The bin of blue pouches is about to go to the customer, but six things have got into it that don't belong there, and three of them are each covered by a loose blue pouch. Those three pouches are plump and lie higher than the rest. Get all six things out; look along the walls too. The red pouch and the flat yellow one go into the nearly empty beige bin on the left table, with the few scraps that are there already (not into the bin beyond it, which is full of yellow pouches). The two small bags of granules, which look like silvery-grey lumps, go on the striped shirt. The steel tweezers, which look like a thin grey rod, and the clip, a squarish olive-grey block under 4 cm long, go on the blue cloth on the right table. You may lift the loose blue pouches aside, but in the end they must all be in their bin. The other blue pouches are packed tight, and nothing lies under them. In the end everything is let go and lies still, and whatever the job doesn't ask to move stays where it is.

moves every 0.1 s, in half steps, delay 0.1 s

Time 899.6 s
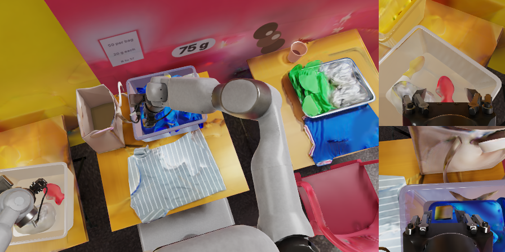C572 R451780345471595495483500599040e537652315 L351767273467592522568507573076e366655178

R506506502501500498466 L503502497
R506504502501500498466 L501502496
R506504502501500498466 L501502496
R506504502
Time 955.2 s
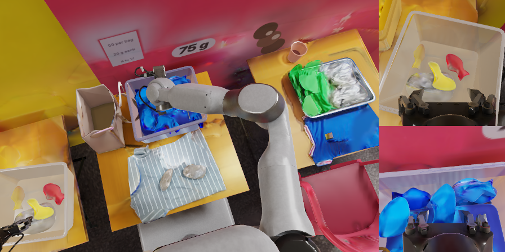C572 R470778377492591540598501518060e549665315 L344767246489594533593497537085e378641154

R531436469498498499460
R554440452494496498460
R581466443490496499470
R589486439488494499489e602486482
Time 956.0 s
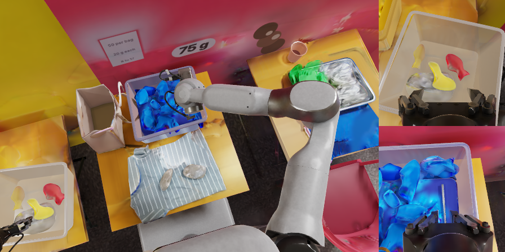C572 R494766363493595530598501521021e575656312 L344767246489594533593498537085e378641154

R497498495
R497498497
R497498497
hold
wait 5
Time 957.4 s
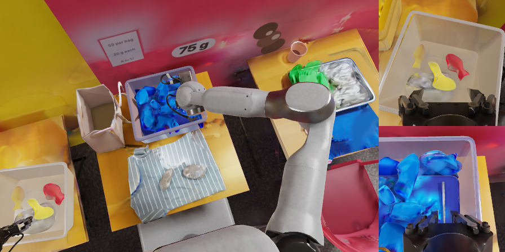C572 R494774363492595530597500525021e573659312 L344767246489594533593498537085e378641154

R502532507e480502505
R502524507e480494507
R502516507
R502508507501502498479
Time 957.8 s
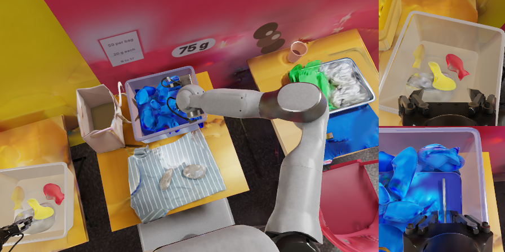C572 R494780364492595530597500525021e570660313 L344767246489594533593498537085e378641154

R503506503501500498479
R504504501500500500488
R504504501
R504504501
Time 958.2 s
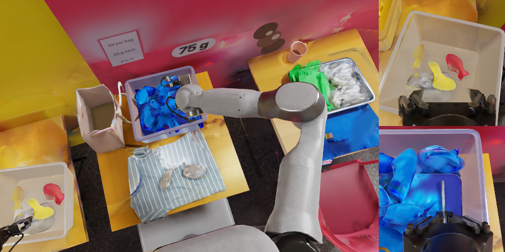C572 R493780365492595530597500525005e569660313 L344767246489594533593498537085e378641154

R504504501
R504502501
R504500501
hold
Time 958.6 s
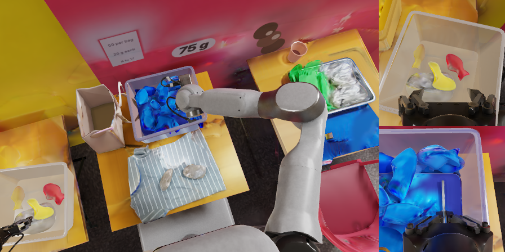C572 R493781364492595530597500525005e569660313 L344767246489594533593498537085e378641154

hold
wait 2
R501480496
R502460494
R506430487502504499496
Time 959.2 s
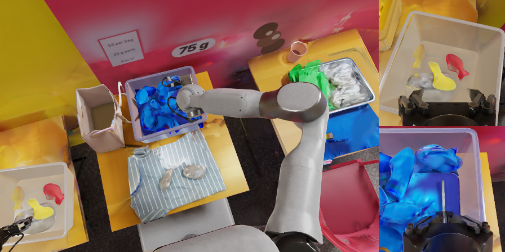C572 R495779364493595530597499525005e571659313 L344767246489594533593498537085e378641154

R511412480505506497496
R544418460505510495496
R576430441504512493496
R600462427503512490496
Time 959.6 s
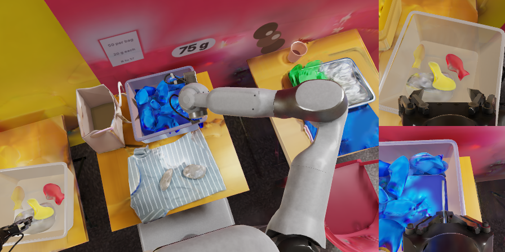C572 R503764359499594533598495518005e579652310 L344767246489594533593498537085e378641154

R604484426503512488496e583500460
R613502427501512488496e580510455
R610506428501512490496
R617510434503514488496
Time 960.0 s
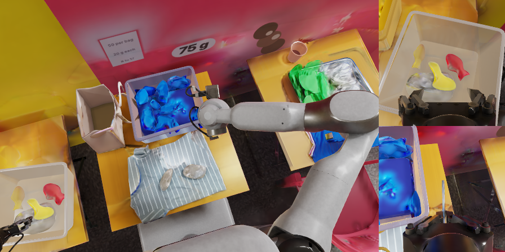C572 R526761346510593535599486508005e596650302 L344767246489594533593498537085e378641154

R617510442503514488496
R621512451503512488496
R624512461503514488496
R629514468505516491496
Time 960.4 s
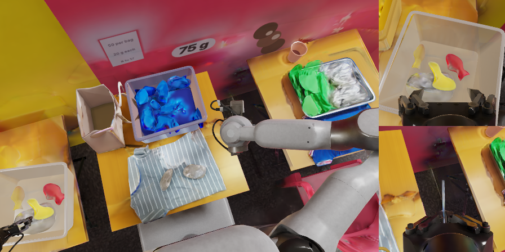C572 R552764336522591536597477497005e610651290 L344767246489594533593498537085e378641154

R628516478504514493496
R630518485502516499496e567502404
R631518491503518505496e567506389
R634518501502520507496
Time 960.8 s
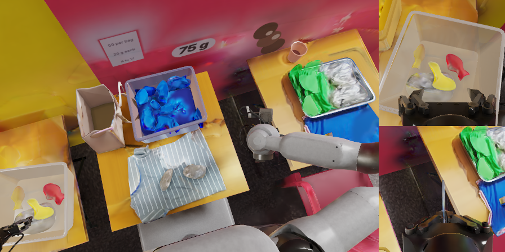C572 R578768331529589535596474486005e624652272 L344767246489594533593498537085e378641154

R633520504502520507496
R636520511505522505496
R638522512503522505496
R638522518503520505496
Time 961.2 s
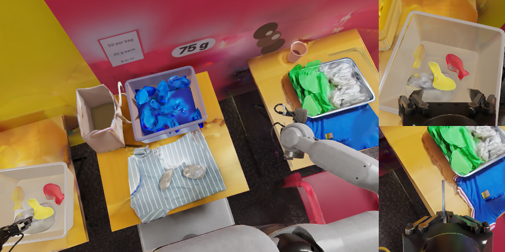C572 R605773331529590532594479473005e633656251 L344767246489594533593498537085e378641154

R639520523505520505496
R640518525505522503496
R640518525503522503496
R641520523503520505496
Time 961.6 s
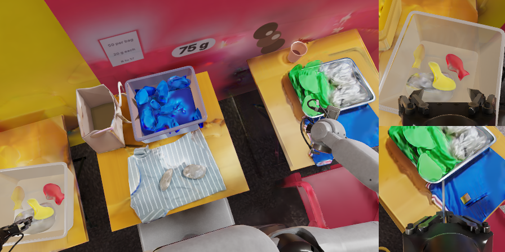C572 R632777335530591530590484460005e635657244 L344767246489594533593498537085e378641154

R643522522503520505496
R641530521503522503496
R640536519501522502496
R626558515500518500496
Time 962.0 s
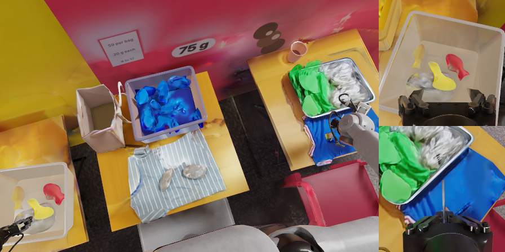C572 R657784340529592528585490448005e633657251 L344767246489594533593498537085e378641154

R616578514502514499496
R583584506499506496496
R565578497498502493496
R533564501
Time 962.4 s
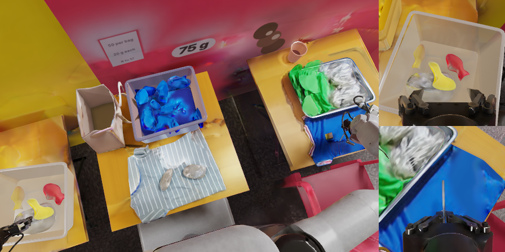C572 R675799342529592527580492441005e623659273 L344767246489594533593498537085e378641154

R520550501
R511534507
R503528505
R505512505501498498514
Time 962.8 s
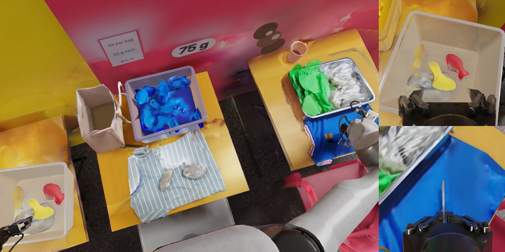C572 R677810342530592526580491440005e617668282 L344767246489594533593498537085e378641154

R506502502499498498513
R503498505501500498510
R497500505
R495502505
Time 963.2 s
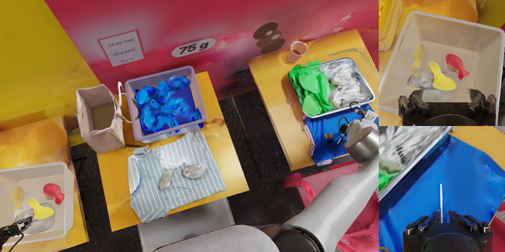C572 R679810342531591526580489441016e614670285 L344767246489594533593498537085e378641154

R495502503
R497500503
R494474500
R489450495
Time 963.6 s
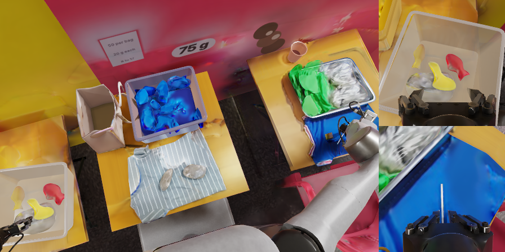C572 R678810342531591526580489441016e614668284 L344767246489594533593498537085e378641154

R486424490501502502540
R477412486501502502540e569422405
R472408488501502502540e578444370
R462412496502502507540
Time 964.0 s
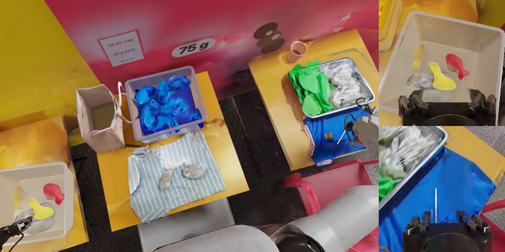C572 R678794338534591525580487441051e624656272 L344767246489594533593498537085e378641154

R461424506504500507531
R469436506505500505519
R477464510505500503506
R485482517505500503500
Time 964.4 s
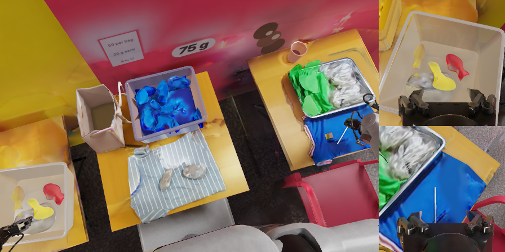C572 R674780336532591525580488441087e634660245 L344767246489594533593498537085e378641154

R495496505
hold
hold
hold
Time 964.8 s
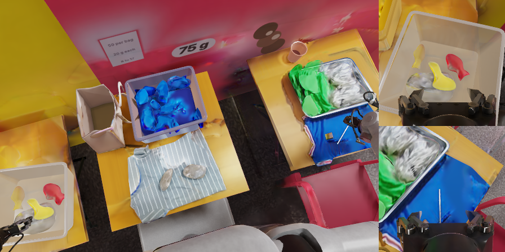C572 R672779338531591526580490441087e635662243 L344767246489594533593498537085e378641154

hold
hold
hold
hold
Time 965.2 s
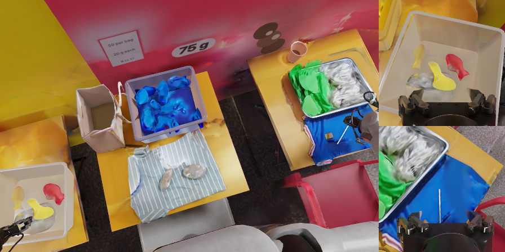C572 R672779338531591526580490441087e635662243 L344767246489594533593498537085e378641154

hold
hold
hold
hold
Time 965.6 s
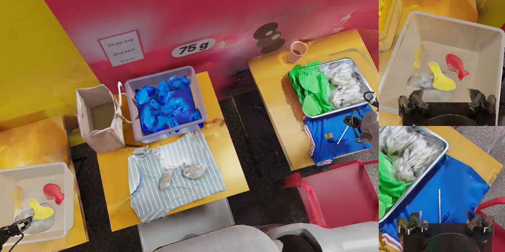C572 R672779338531591526580490441087e635662243 L344767246489594533593498537085e378641154

hold
hold
hold
hold
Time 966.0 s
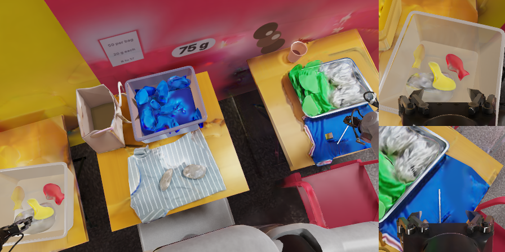C572 R672779338531591526580490441087e635662243 L344767246489594533593498537085e378641154

done
